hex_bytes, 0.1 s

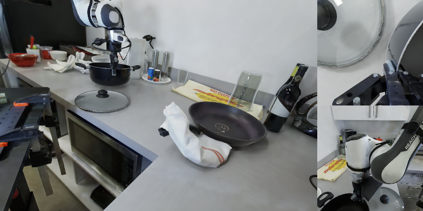R -216 244 855, 1 100 -3, -41 3 91, 4. Camera 352, 6 43 90, 99 -13 0

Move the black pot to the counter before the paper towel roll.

801801828800800800FFF
